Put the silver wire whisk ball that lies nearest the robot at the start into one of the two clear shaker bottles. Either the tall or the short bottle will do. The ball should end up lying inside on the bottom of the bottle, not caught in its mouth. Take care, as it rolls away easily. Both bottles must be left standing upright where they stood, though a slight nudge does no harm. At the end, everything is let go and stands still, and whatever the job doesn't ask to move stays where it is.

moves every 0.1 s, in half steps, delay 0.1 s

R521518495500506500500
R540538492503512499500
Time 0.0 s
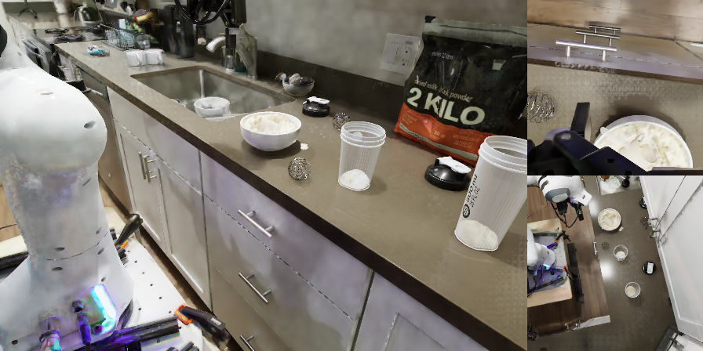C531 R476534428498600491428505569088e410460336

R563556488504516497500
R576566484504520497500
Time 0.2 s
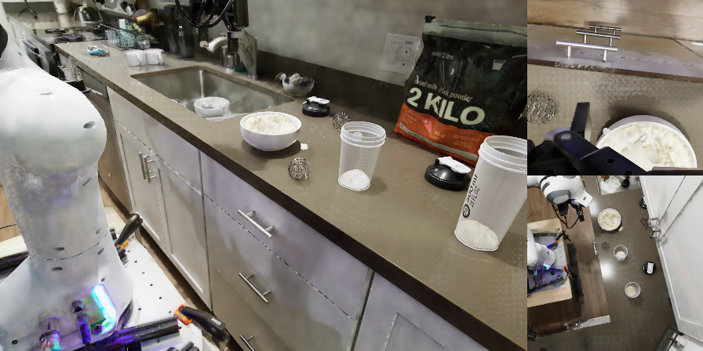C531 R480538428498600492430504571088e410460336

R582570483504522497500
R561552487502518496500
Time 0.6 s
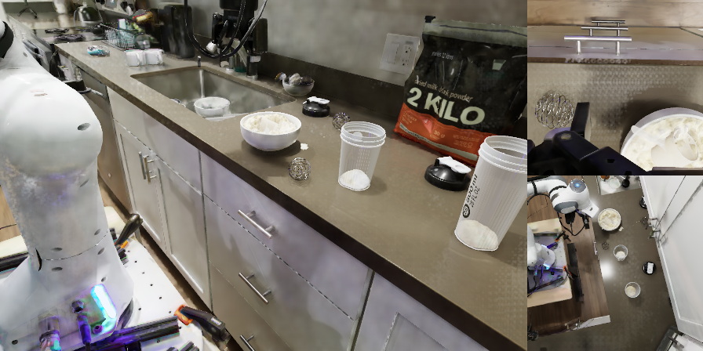C531 R489547425497600494436502577088e413458340

R574558485501520494500
R561548487500516496500
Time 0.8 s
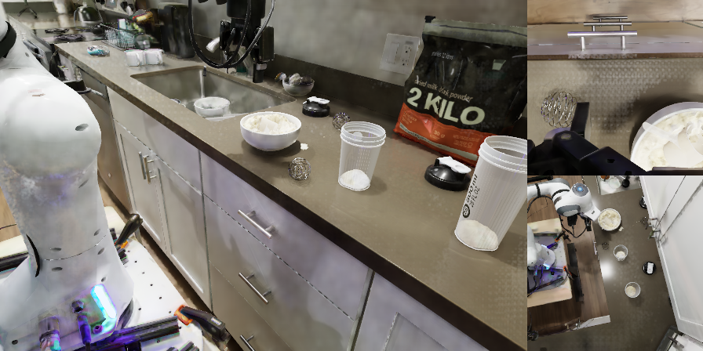C531 R493551425497600495440502580088e415458341

R564550487502518496500
R568554487502520496500
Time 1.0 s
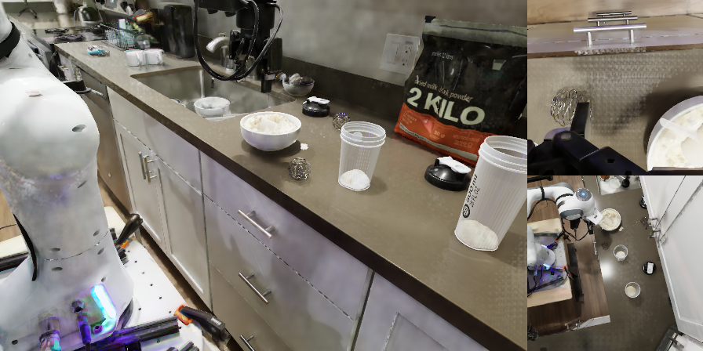C531 R497555424497600496443502582088e417457343

R576560484503522495500
R561550487500516496500
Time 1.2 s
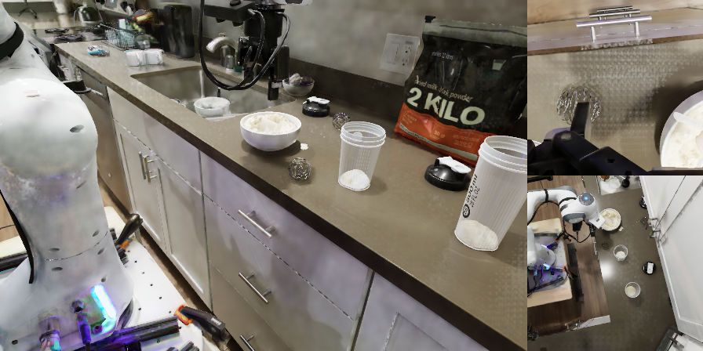C531 R502559423497600497447501585088e420457345

R562552486500516496500
R566554487500518496500
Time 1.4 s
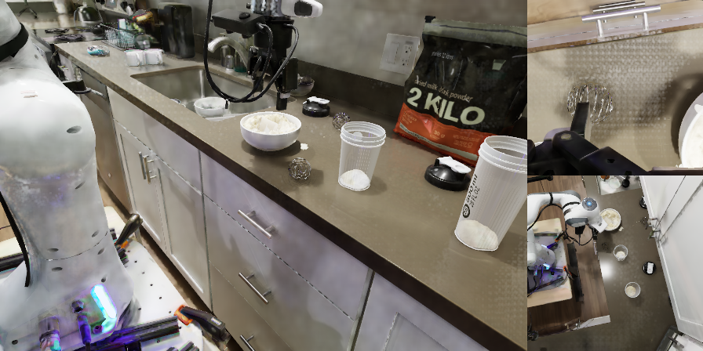C531 R506563422497600497450501586088e423457348

R571558486503520495500
R562550486500518496500
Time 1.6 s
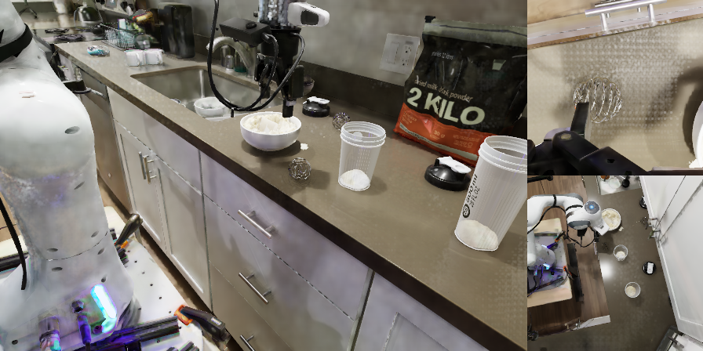C531 R510566421498600499453500588088e426457350

R555546486500516496500
R549538490500514496500
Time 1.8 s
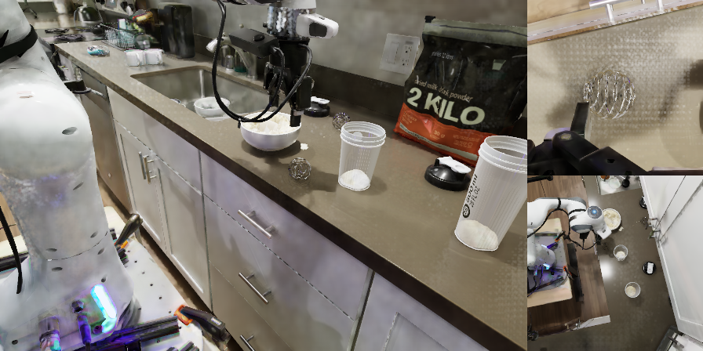C531 R513570420498600499457500590088e429457352

R545532492500512496500
R542528493500512496500
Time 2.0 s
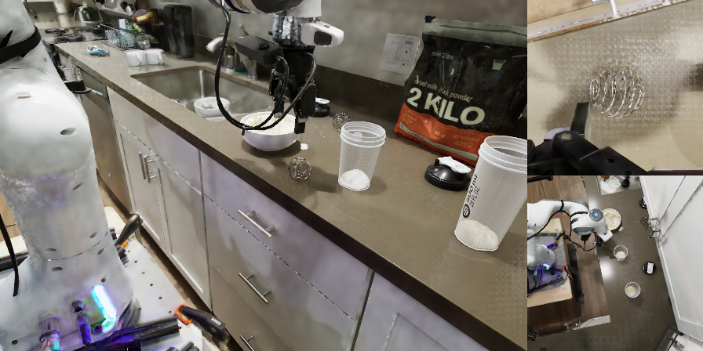C531 R516573420498600500459500591088e431457353

R538524493499510497500
R534518496499508497500
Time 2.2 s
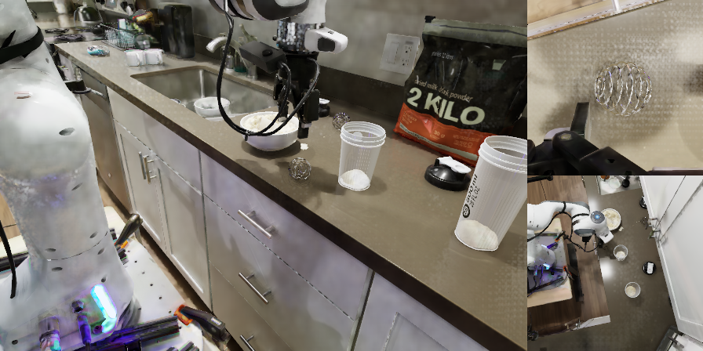C531 R518575419499600500461500592088e432457354

R531514496499508497500
R533512497500508496500
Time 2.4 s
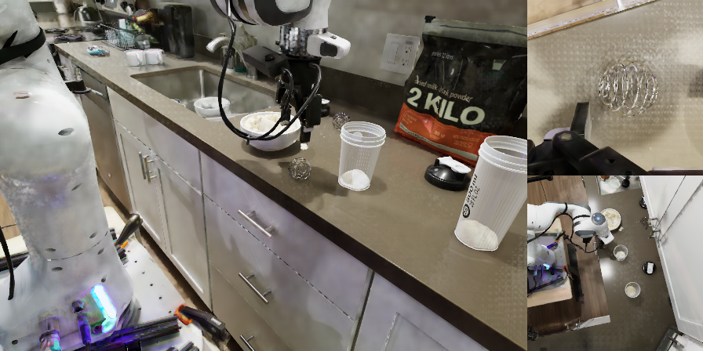C531 R519577418498600500462499592088e434457355

R533510497500508496500
R533512497499506497500
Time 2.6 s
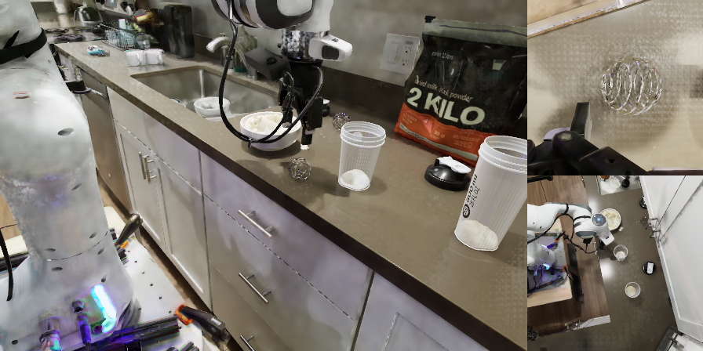C531 R520578418499600500463499593088e435457355

R528508499499506497500
R525504500
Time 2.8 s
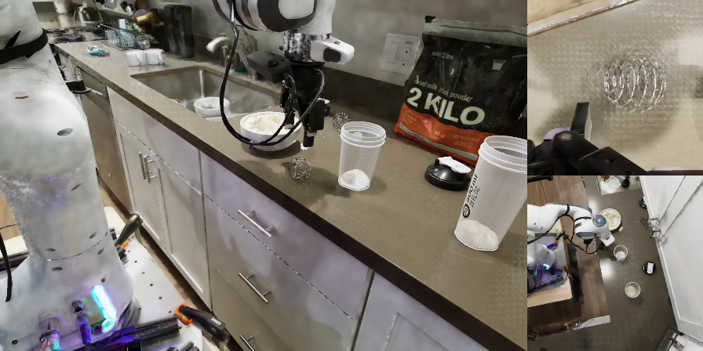C531 R521579418499600500464499593088e435457356

R520500501
R520498501
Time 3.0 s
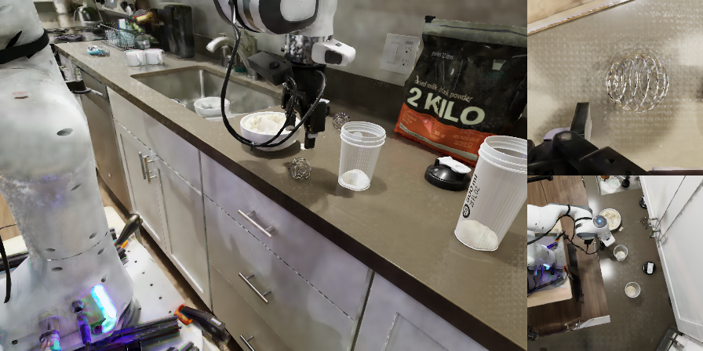C531 R521579418499600500464499593088e436457356

R518496500
R518496500
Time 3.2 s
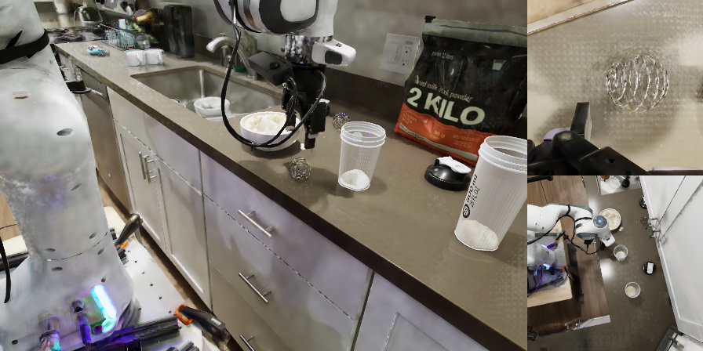C531 R521579418499600501465499594088e436457356

R516498500
R512500499
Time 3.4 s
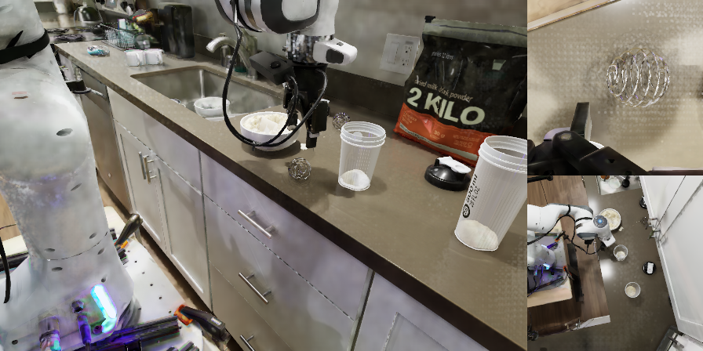C531 R523579418500600500465499594088e436457356

R506500501
R502500501
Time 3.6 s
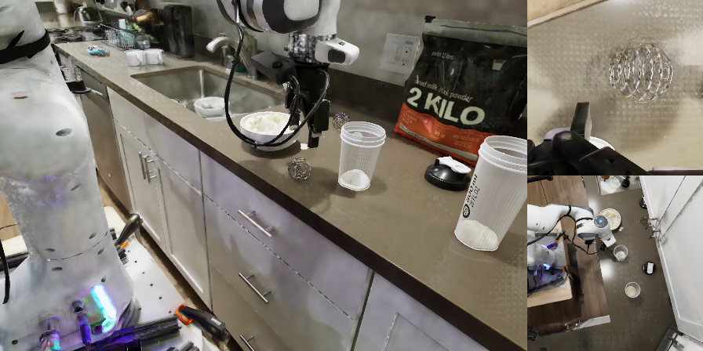C531 R523579418500600500466500594088e437457357

hold
hold
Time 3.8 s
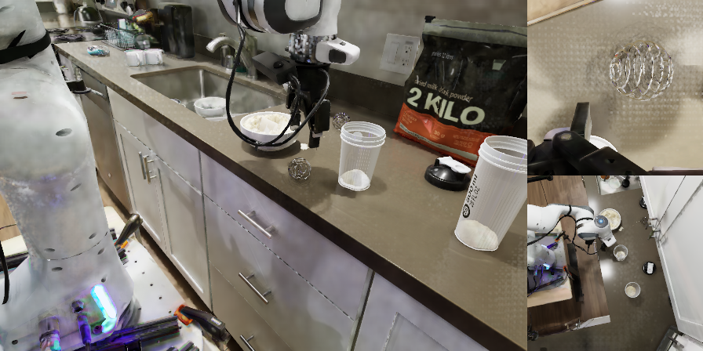C531 R524579418500600500466500594088e437457357

hold
R496516503487504495486
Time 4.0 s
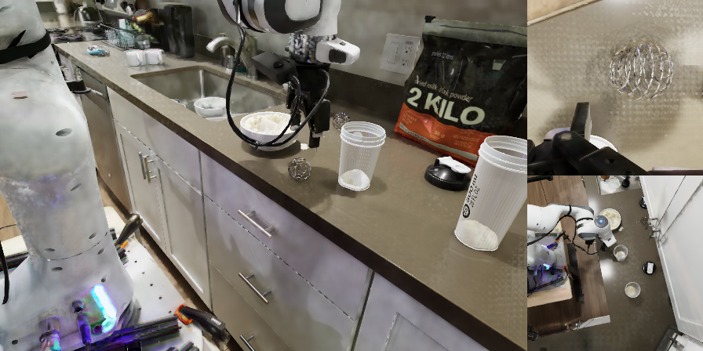C531 R524579418500600500466500594088e437457357

R495532509474510493486
R494532511478510495488
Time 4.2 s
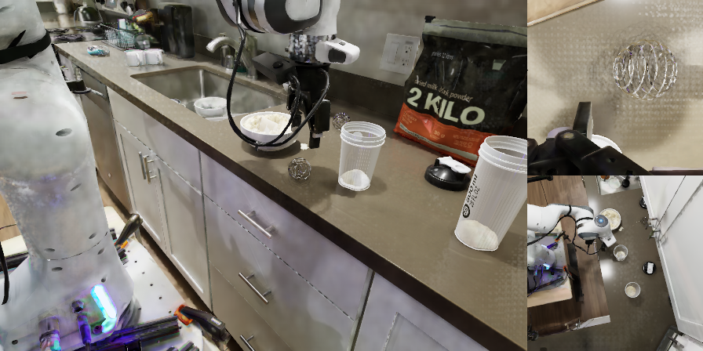C531 R524580417503600495468506594077e438458358

R492538514475510496500
R495536509475512496500
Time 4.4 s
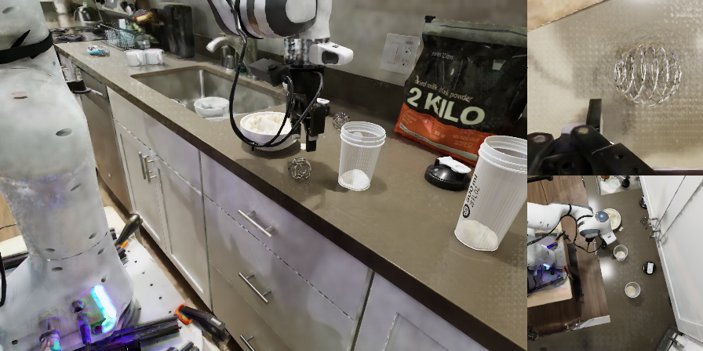C531 R524583419505599490470511595074e440458360

R497532505472512497500
R494522506480508499500
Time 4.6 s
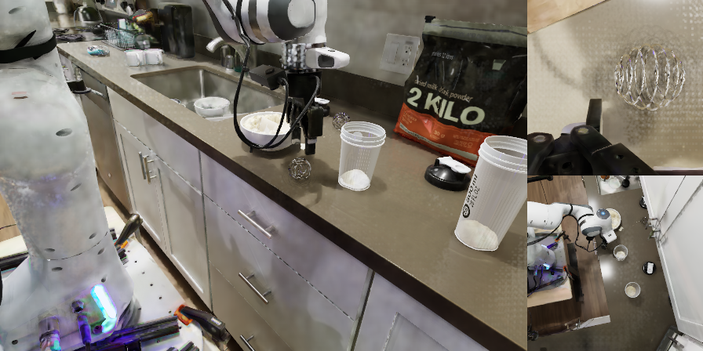C531 R524586419506598483473518595074e443459362

R495518504482508500500
R496516500482508500500
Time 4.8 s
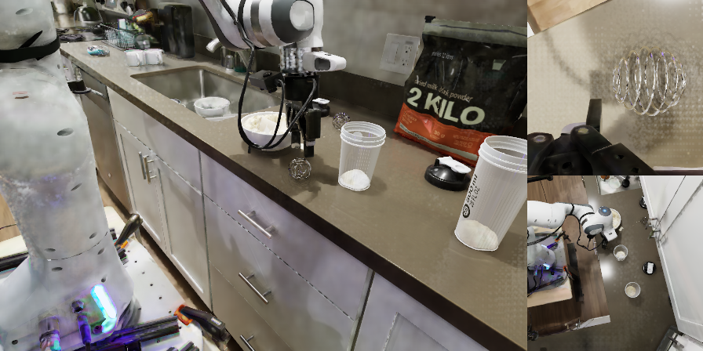C531 R524588420507598479475522594074e445460364

R496516495482508500500
R493516496482506500500
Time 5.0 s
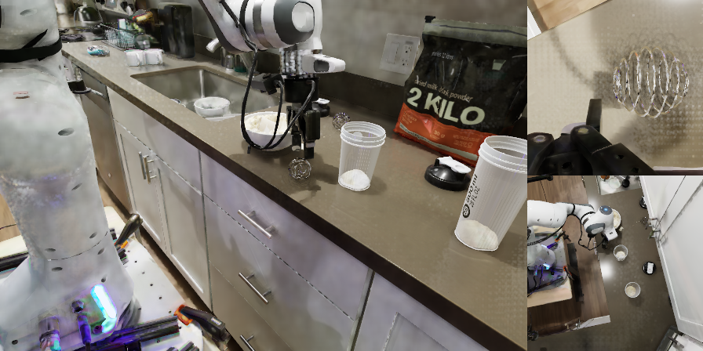C531 R524589419507597475477526594074e446460366

R493518496482506500500
R492514498483506498500
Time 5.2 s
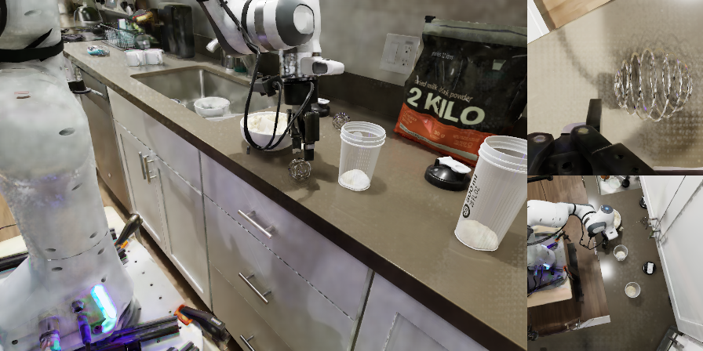C531 R524590419508596472479529593074e448461367

R491508500487504500500
R491504500492504502500
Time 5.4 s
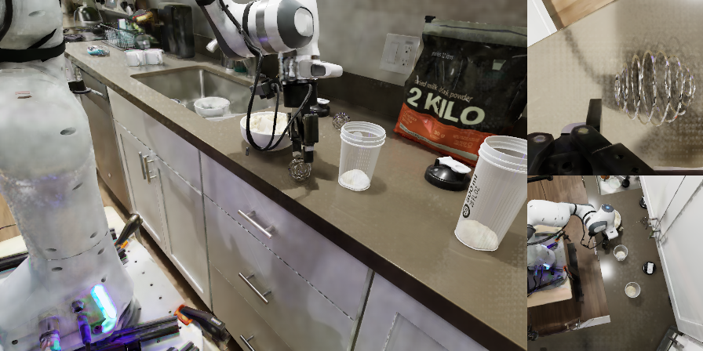C531 R524592419508595469481532593074e449462368

R491498500495502502500
R492496498
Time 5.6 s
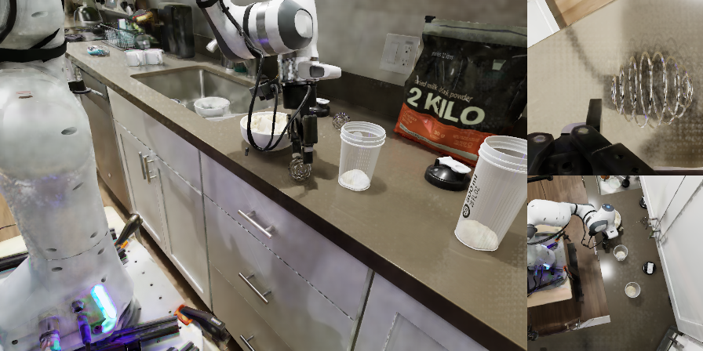C531 R524592419508595468481533593074e449462369

R492494498
R490496497
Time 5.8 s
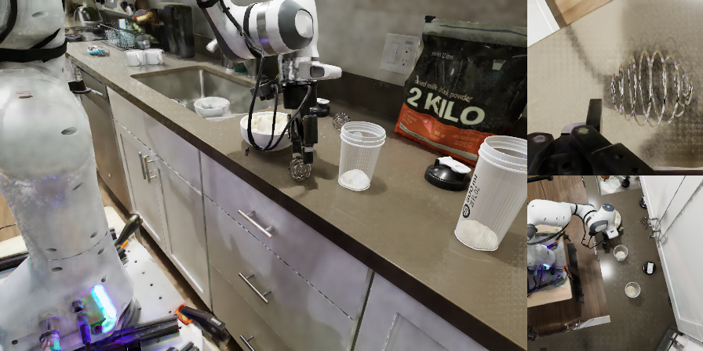C531 R524592419508594468481533593074e450462369

R492496498
R494498499
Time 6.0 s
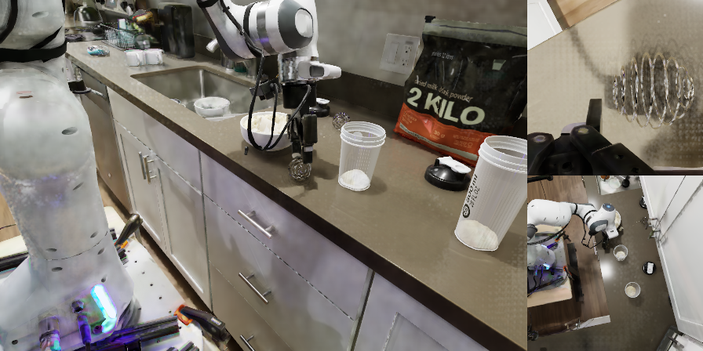C531 R524592419508594467481534592074e449462369

R496498500
hold
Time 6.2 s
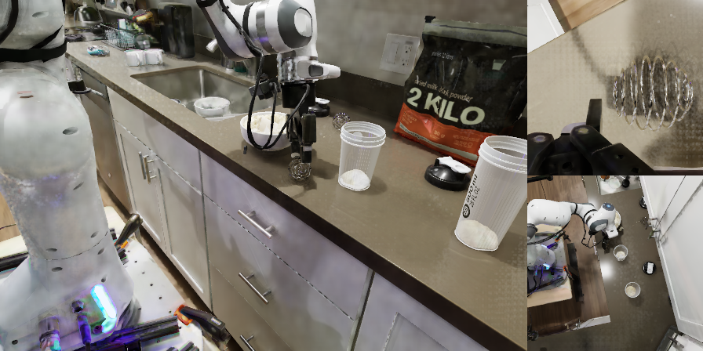C531 R523592419508594467481534592074e449462369

hold
hold
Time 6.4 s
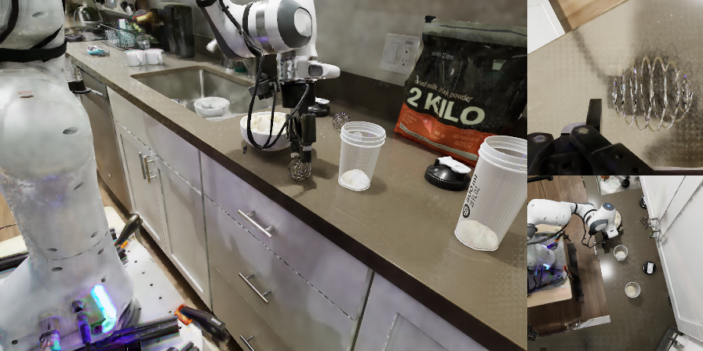C531 R523592419508594466481534592074e449462369

hold
R500500500500500500460
R500500500500500500460
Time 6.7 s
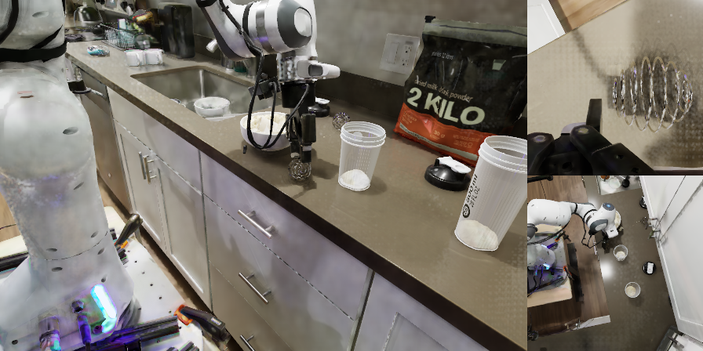C531 R523592419508594466481534592072e449462369

R500500500500500500460
R500500500500500500460
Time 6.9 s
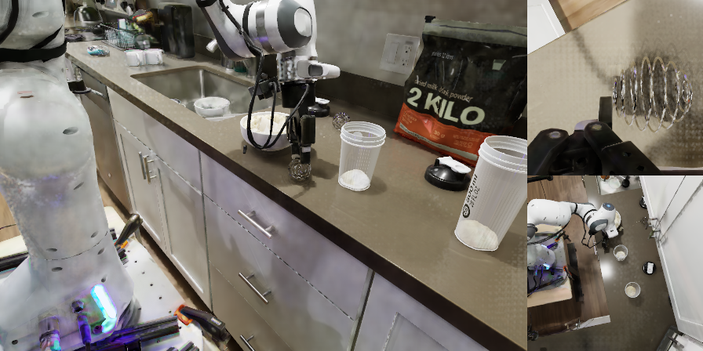C531 R523592419508594466481534592053e449462369

R500500500500500500460
R500500500500500500460
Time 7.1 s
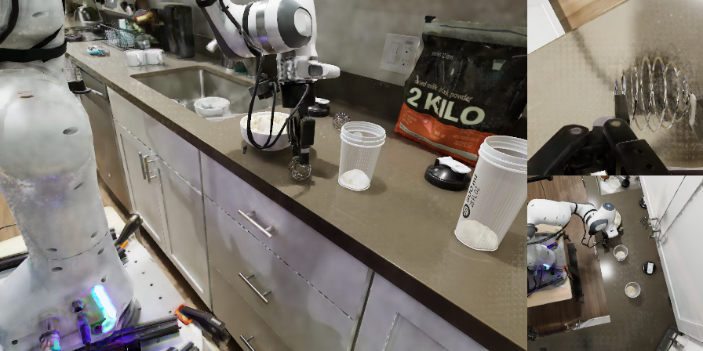C531 R523591419508594466481534592035e449462369

R500500500500500500465
R498502499500500500474
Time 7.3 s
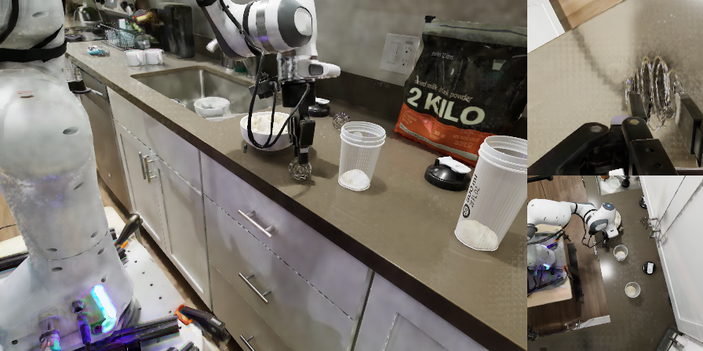C531 R524591419508594466481534592018e449462369

R499502497499500502483
R498502499499500502486
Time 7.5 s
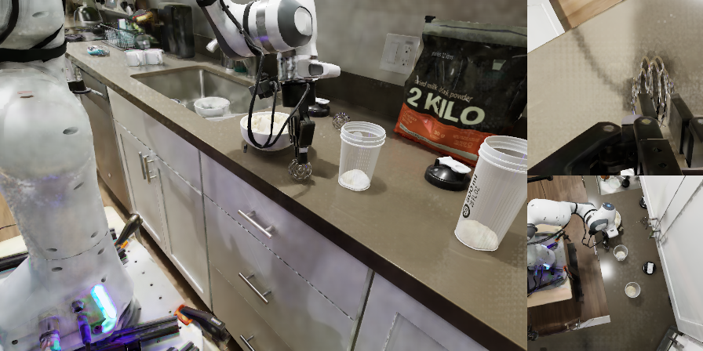C531 R524591419508594466481534592015e449462369

R498502499500500500486
R498502499500500500486
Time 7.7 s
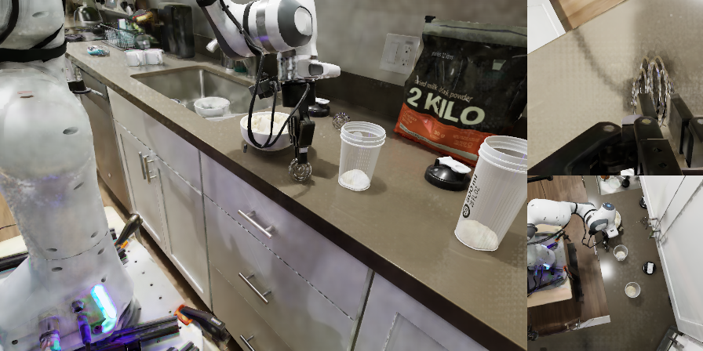C531 R523591419507594466481535592015e449462369

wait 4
R498474499505500503490
R498444499510500503490
R497396501516500504490
R501354498522498505490
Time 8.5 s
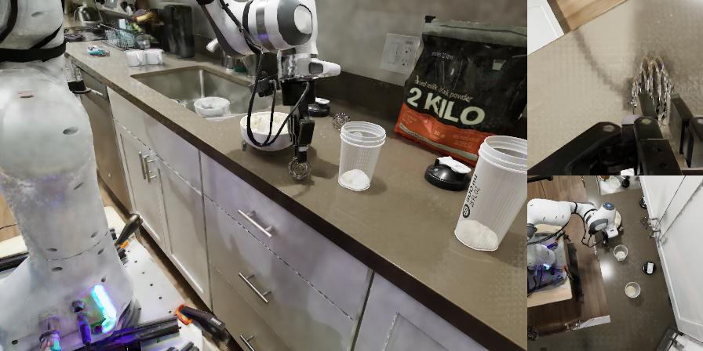C531 R523588419506595468482533593015e447461367

R507326495525498504490
R513318493527496505490
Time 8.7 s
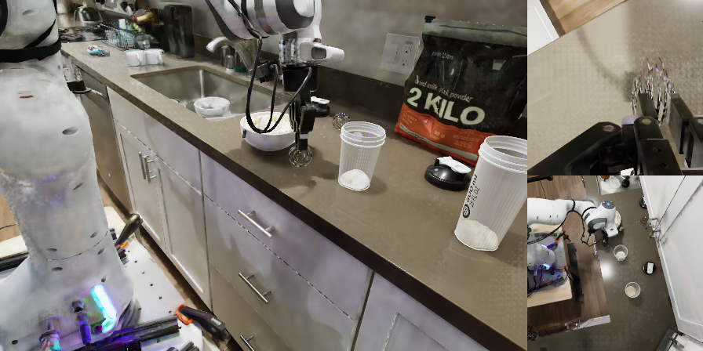C531 R524577420505596473482527594015e442459363

R535330489527496505490
R558344488528496506490
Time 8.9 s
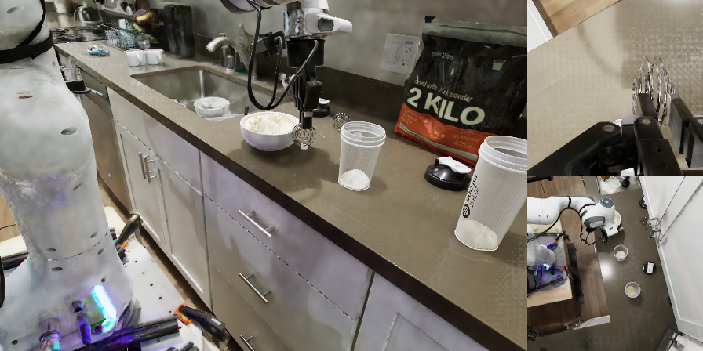C531 R525563419505598479482522596015e437458359

R579390488526496507490
R592430488521496507490
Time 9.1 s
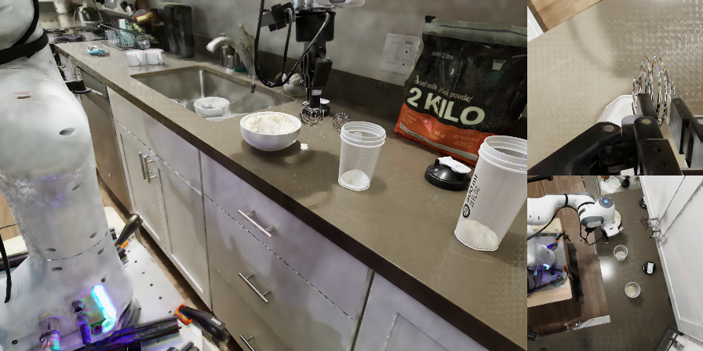C531 R530553418505599485482515597015e435457356

R595462492519496508490
R578482499514496508490
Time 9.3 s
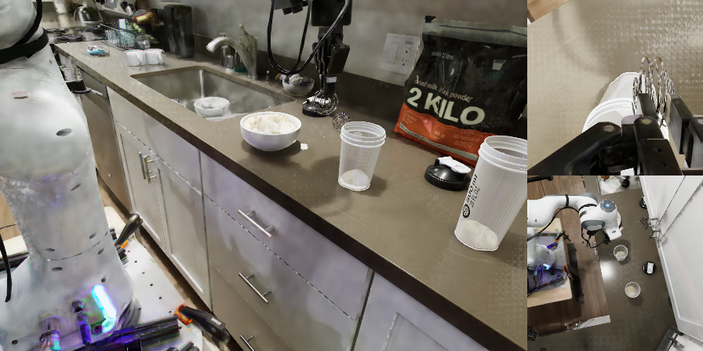C531 R536549416504599490482511598015e437457356

R572496502512496507490
R566502504511496506490
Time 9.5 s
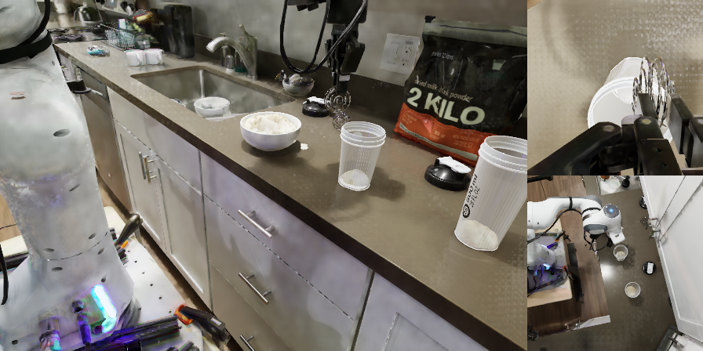C531 R541549416503600492482508598015e440458357

R561504505512496504490
R557502503510496503490
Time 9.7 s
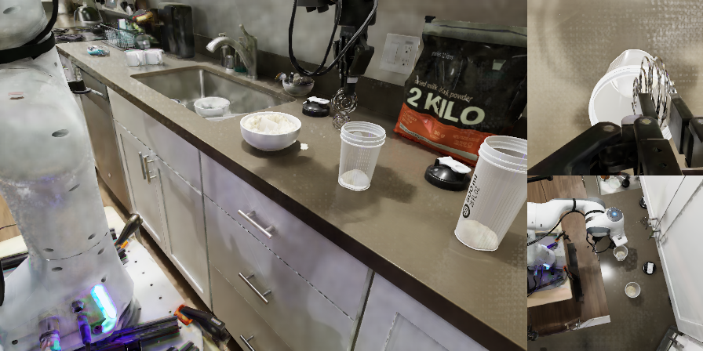C531 R544550415501600493481507598015e442458359

R552500505511496501490
R547498505511496501490
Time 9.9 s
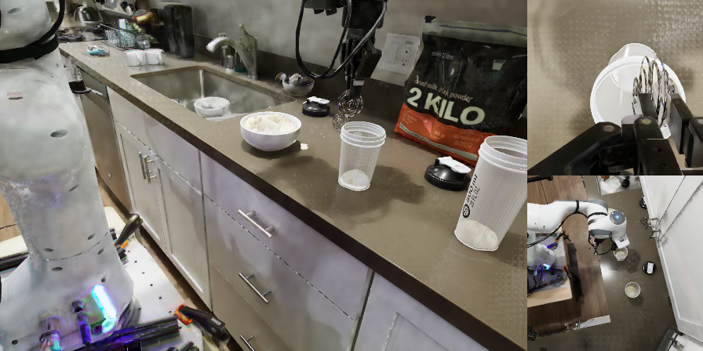C531 R547551415500600494481506598015e444459360

R542496507509496500490
R542496507510496498490
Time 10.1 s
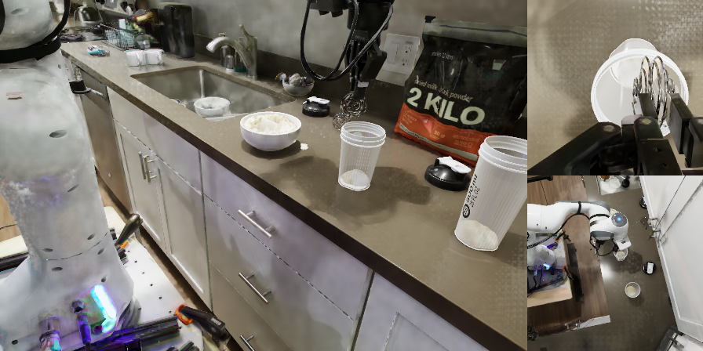C531 R549552415500600495481505598015e446459360

R540496506510496498490
R540496506510496498490
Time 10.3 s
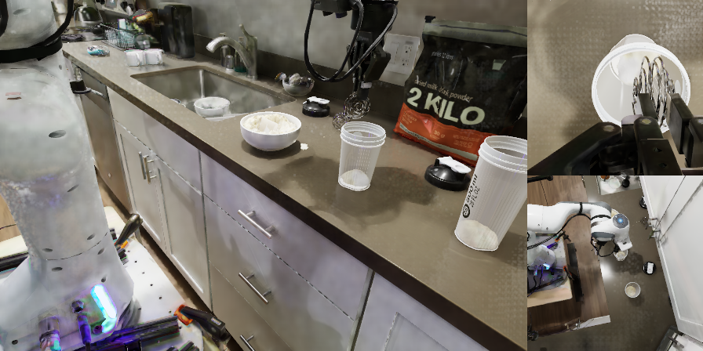C531 R550552415499600496481504598015e447460361

R537496504510496498490
R531494505508496498490
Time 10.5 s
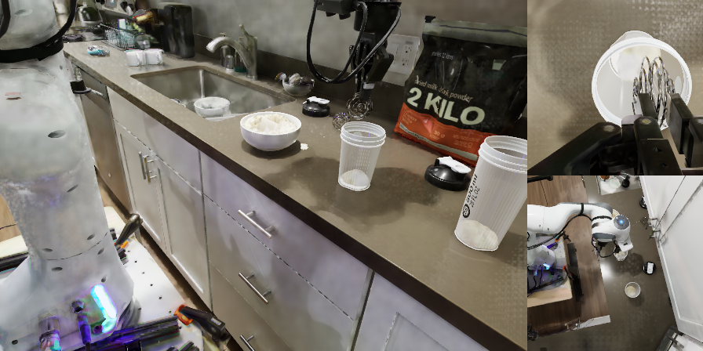C531 R551552415499600497481503598015e448460361

R527494505508496498490
R523492508506496497490
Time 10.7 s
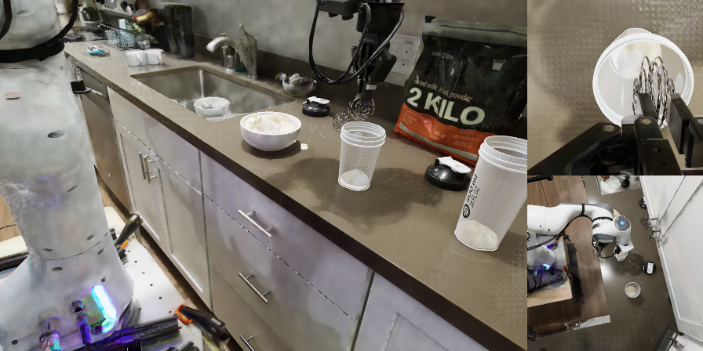C531 R552552415499600497481503598015e448460361

R521492507506498497490
R521490507506498497490
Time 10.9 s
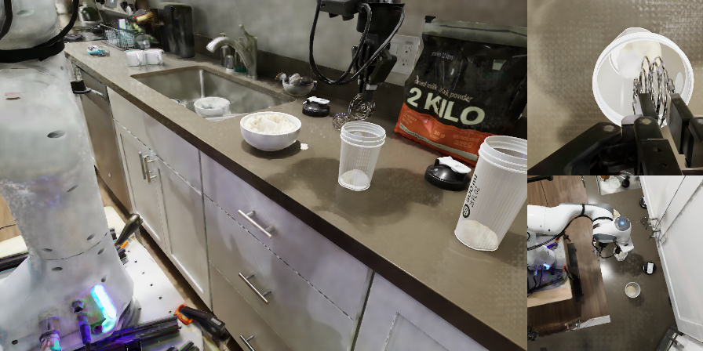C531 R552552415499600497481502598015e449460361

R519492503505498498490
R513496500
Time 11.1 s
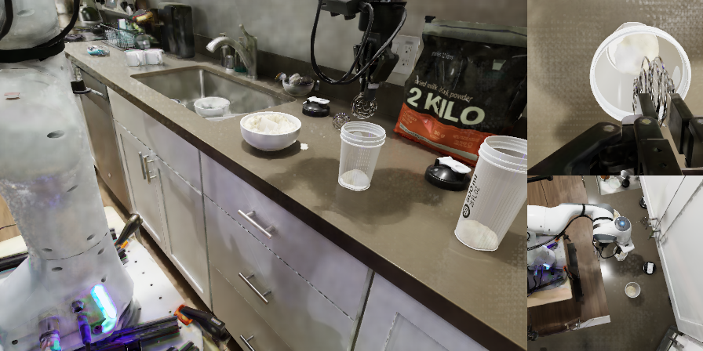C531 R554551416500600499480501598015e449460361

R506498501
hold
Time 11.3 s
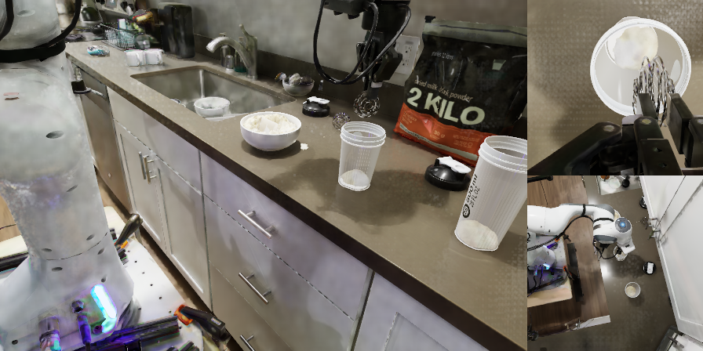C531 R555551415500600500480500598015e449460361

hold
hold
